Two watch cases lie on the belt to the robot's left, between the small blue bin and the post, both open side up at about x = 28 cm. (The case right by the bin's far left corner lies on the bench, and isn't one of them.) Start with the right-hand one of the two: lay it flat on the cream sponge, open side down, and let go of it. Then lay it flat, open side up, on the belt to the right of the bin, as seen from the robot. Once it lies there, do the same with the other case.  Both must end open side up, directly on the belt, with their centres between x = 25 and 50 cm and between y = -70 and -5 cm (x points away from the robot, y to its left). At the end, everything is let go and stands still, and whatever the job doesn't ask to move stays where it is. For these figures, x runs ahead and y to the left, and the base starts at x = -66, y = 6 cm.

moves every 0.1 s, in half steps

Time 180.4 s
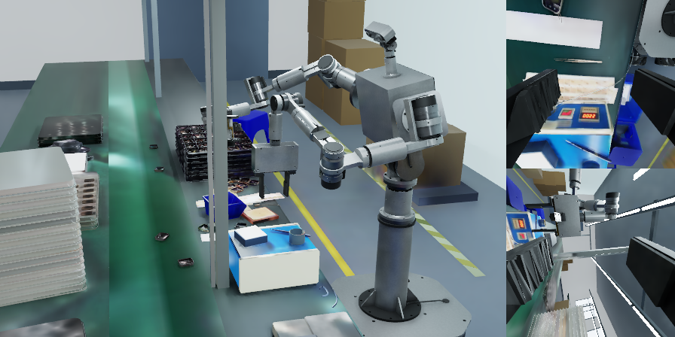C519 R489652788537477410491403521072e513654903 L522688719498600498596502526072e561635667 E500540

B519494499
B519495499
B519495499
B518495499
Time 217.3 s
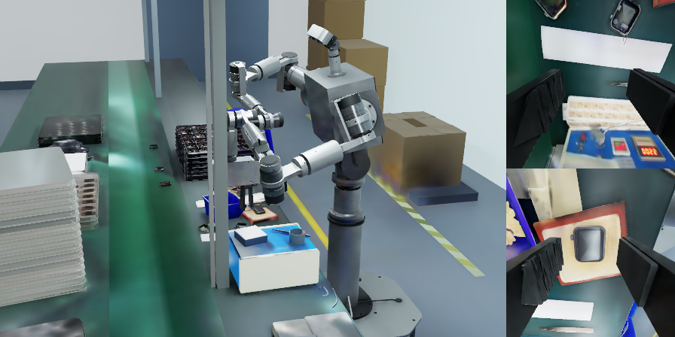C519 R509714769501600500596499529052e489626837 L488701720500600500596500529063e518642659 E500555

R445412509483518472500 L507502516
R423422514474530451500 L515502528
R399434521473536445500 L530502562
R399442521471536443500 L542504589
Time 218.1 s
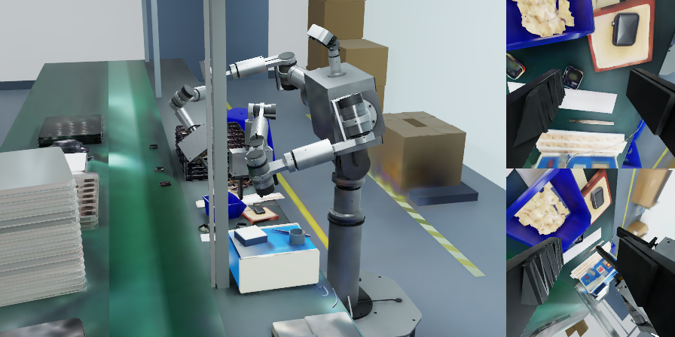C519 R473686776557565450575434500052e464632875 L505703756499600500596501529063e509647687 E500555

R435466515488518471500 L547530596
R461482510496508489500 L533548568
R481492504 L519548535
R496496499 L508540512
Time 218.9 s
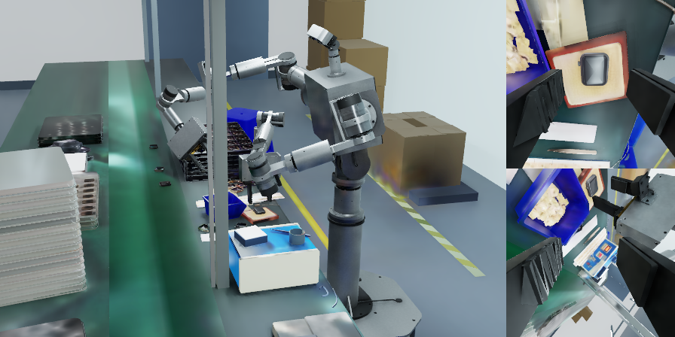C519 R466683778560558444569427498052e465633876 L511713768500600499596501528063e509653700 E500555

L500512502500500500490
L500522502500500500490
L500540502
L500552502
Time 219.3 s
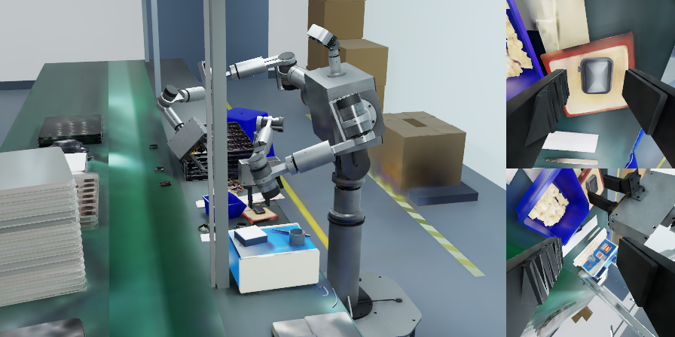C519 R466683778560558444569427498052e465633876 L511719769499600500596501528054e510655699 E500555

L502542498
L502526498
L500512500500500500473
L500504498500500500473
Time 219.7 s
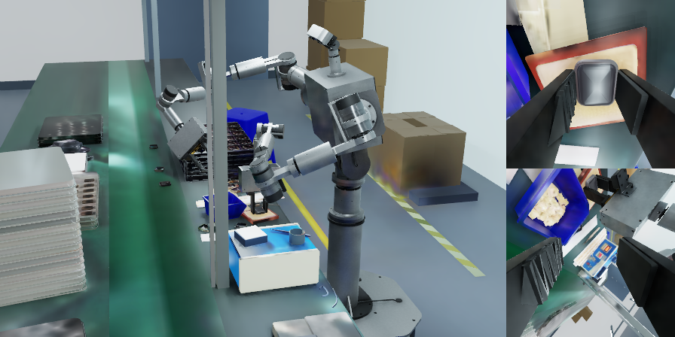C519 R466683778560558444569427498052e465633876 L511724769499600499596501528036e512658699 E500555

L500500500500500500491
L500500500500500500491
L500500500500500500491
hold
R491490506498502498510 L500486500
R483478513495504493510 L500470500
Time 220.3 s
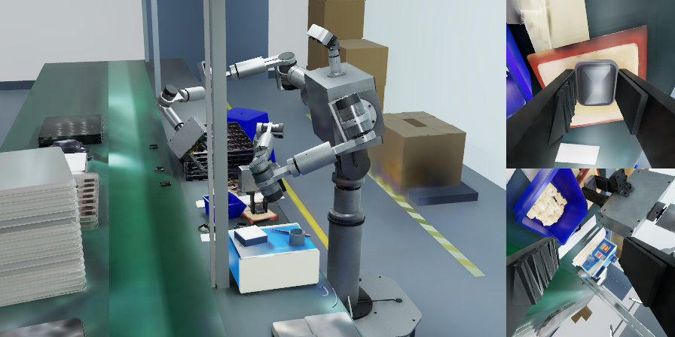C519 R465681779560556443567426498061e464634877 L511722768499600499596501528036e511657699 E500555

R469458522483518472500 L489436504506500501490
R455444529475530452500 L478408508510500502490
R449444536473534443500 L445396517530498511490
R450442534472536441500 L421392526550498517490
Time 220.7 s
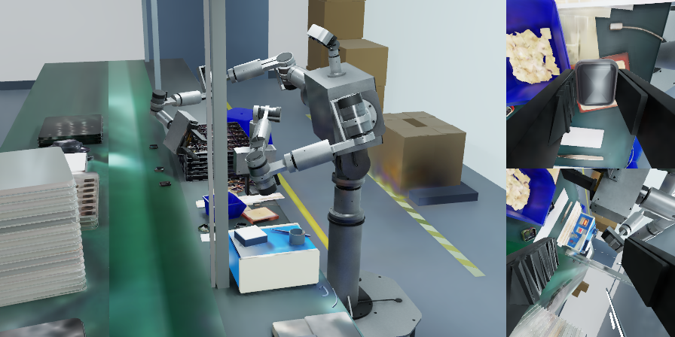C519 R456668784560522423538407503062e464641889 L503703772495599516596501529036e509651693 E500555

R449446538472536441500 L403398522555496518490
R449446538471536443500 L396406527557496518490
R449446538474532448500 L395410525559496519490
R450448541476528450500 L395412525559496519490
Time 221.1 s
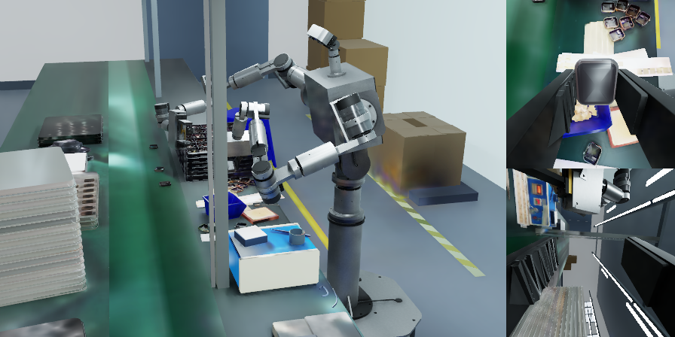C519 R445655791539482410499402519062e467652905 L481682779481580557595501530036e514654676 E500555

R463462531487516473500 L393414522557494518490e539546463
R479478522497504493500 L395414525557496518490e534548485
R488484510 L396412527560496517490
R495496503 L397412525558496516490
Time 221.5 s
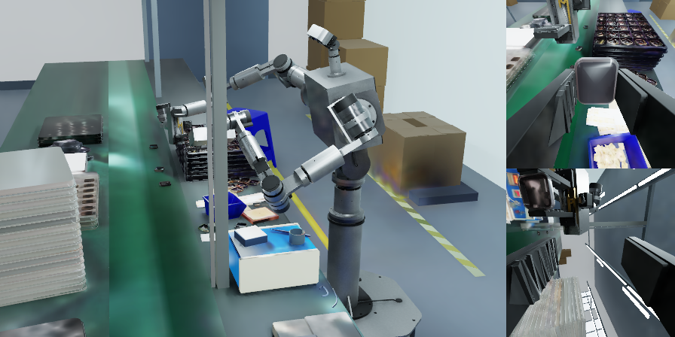C519 R441651795533476409493403523062e469653910 L458662785469544584594502533036e520662673 E500555

L408424521545498511490
L420434520533498507490
L446450515518498504490
L467470509
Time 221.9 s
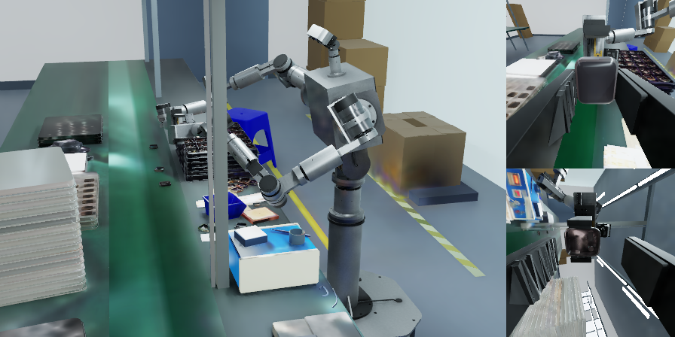C519 R441651795533476409493403523062e468653910 L443651788467525591594500535036e518664679 E500555

L485484505
L496494501
hold
hold
R500496490
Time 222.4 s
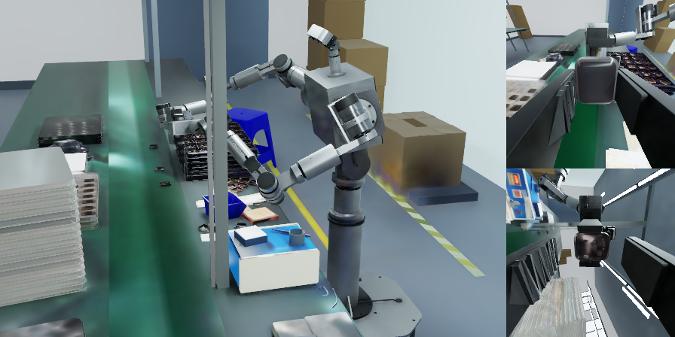C519 R441651795533476409493403522062e468653909 L442649788467525591594500534036e517662680 E500555

R500494482
R503488468
R506484454
R505488464
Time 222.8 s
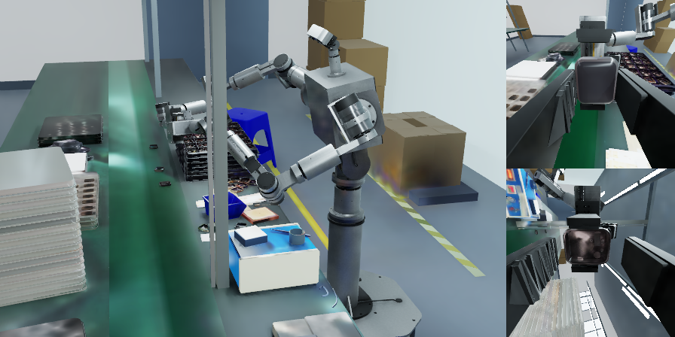C519 R441648788533476409493403523062e468653905 L442649788467525591594500534036e517662680 E500555

R507494479
R504498489500500500472
R503498497500500500472
R500498500500500500490
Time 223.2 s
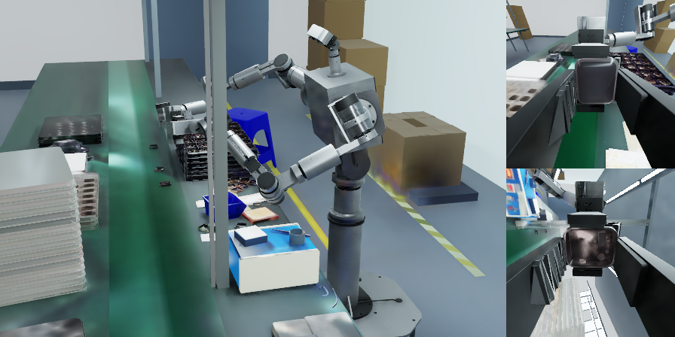C519 R441648786532477408493403522044e467653904 L442649788467525591594500534036e517662680 E500555

R500500500500500500491
R500500500500500500491
hold
L500500500502500500527
L500500500502500500527
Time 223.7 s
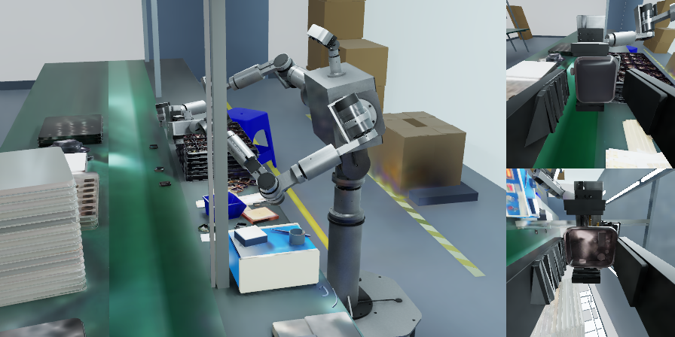C519 R441648786532477408493403522044e467653904 L442649788467525591594500534058e517662680 E500555

L500502500500500500508
hold
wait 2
L505496487
L510492471
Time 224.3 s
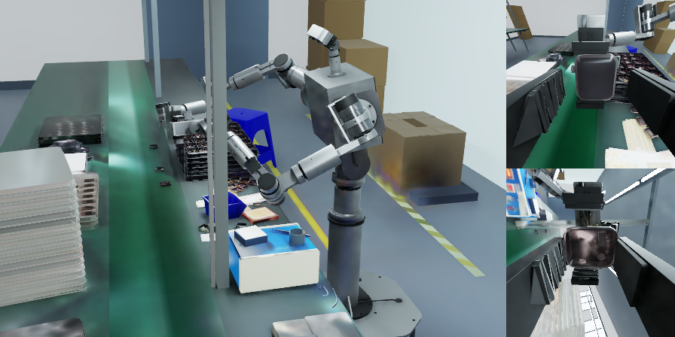C519 R441648786532477408493403522044e467653904 L443649787467525591594500534063e518663678 E500555

R494512507 L520484445
R491524514 L526480424
R480550528521500506490 L519484437
R473570541540500515490 L511490457
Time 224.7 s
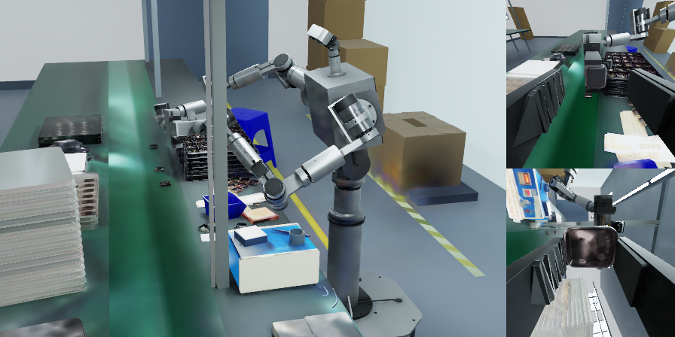C519 R439656790534487407496401512044e467650905 L447646774466525591594501535063e522663669 E500555

R470568543557502522490 L506496481
R473564539568500525490 L501498494
R473558541570500527490
R471558541570500527490
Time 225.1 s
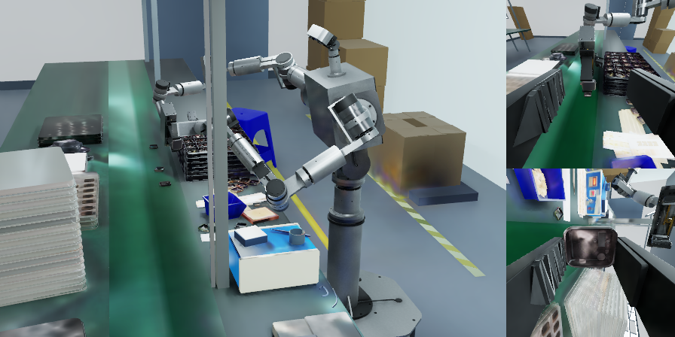C519 R433672799531540414513408462044e463632910 L448645772466525591594500535063e523663668 E500555

R473558539570498527490
R474556537570498527490
R474554537568498527490
R474554537568498527490
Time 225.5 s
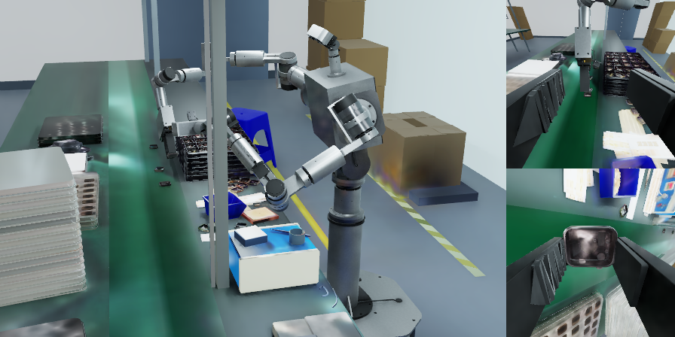C519 R427685809519583448528445422044e461619900 L448645773467525591594500534063e522663668 E500555

R474556535570500527490
R475556533570498527490
R474570535561498523490
R476582538551498519490
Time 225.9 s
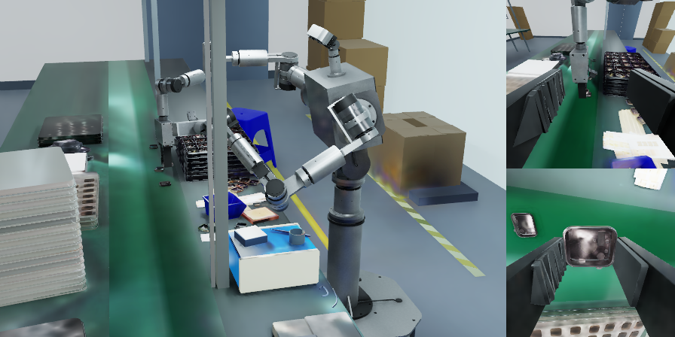C519 R421699818502600493534493406044e463616879 L448645773467525591594500534063e522663668 E500555

R480606537527500510490
R484624525
R493608521
R500582510
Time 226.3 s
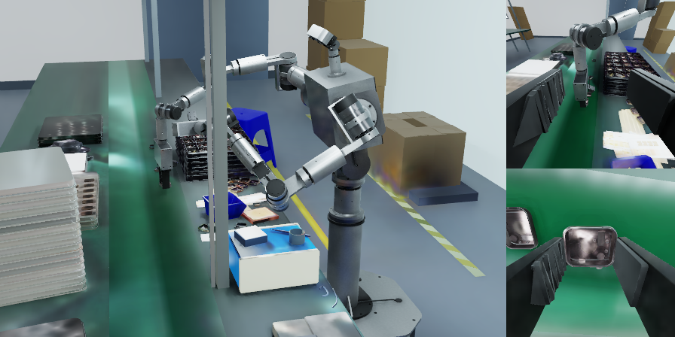C519 R418721823499600501534501406044e465627873 L448645772466525591594500535063e523663668 E500555

R502550502
R502528502
R500512500502500500517
R502504500502500500517
